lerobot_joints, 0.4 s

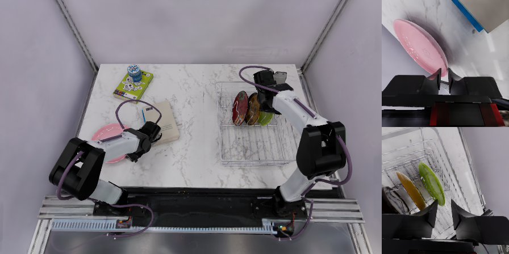R joints 12 97 74 -42 36 24, 376 -310 139, 47 -49 -73, -43 -85 30, 34. L joints -26 83 35 -35 -33 17, 216 312 33, 33 44 -84, -57 -62 -55, 19. Camera -172 16 928, 51 2 -86, 1 -100 -2
{"right_j1.pos": 12.0, "right_j2.pos": 96.6, "right_j3.pos": 74.4, "right_j4.pos": -42.3, "right_j5.pos": 36.4, "right_j6.pos": 24.1, "right_grip.pos": 41, "left_j1.pos": -26.3, "left_j2.pos": 82.7, "left_j3.pos": 35.3, "left_j4.pos": -35.2, "left_j5.pos": -33.0, "left_j6.pos": 17.3, "left_grip.pos": 22}

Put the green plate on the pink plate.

{"right_j1.pos": 11.6, "right_j2.pos": 97.5, "right_j3.pos": 73.3, "right_j4.pos": -40.1, "right_j5.pos": 36.1, "right_j6.pos": 23.5, "right_grip.pos": 0, "left_j1.pos": -26.6, "left_j2.pos": 84.1, "left_j3.pos": 35.6, "left_j4.pos": -33.4, "left_j5.pos": -32.3, "left_j6.pos": 17.0, "left_grip.pos": 24}
